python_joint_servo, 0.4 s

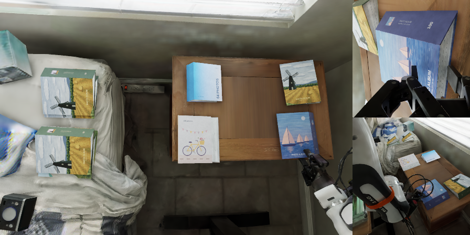R joints -60 44 12 -137 132 136 84, 396 -247 -3, 77 2 -64, -64 -3 -77, 46. Camera 427 323 876, 15 -9 -98, -5 -100 8
arm.servo_j([-1.054, 0.773, 0.214, -2.385, 2.300, 2.373, 1.458])
arm.gripper.move(0.046)

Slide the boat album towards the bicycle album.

arm.servo_j([-1.054, 0.767, 0.214, -2.390, 2.301, 2.373, 1.458])
